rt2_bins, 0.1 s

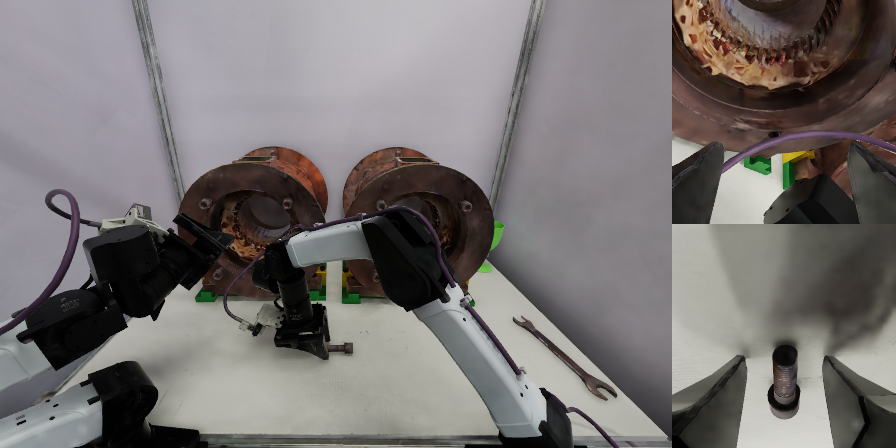R 228 30 16, 3 -13 -99, 100 6 2, 45. L 238 248 244, 100 6 3, 2 -70 72, 73. Camera -238 -42 500, 93 8 -37, 9 -100 0

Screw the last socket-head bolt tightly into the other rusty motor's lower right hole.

0 128 128 128 128 128 128 255 128 128 128 128 128 128 41
